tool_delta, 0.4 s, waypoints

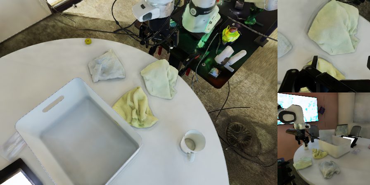R 76 565 481, 5 99 -11, 92 -9 -38, 87. Camera 773, 0 89 45, 100 0 0

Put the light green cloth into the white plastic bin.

R531537595509511452500
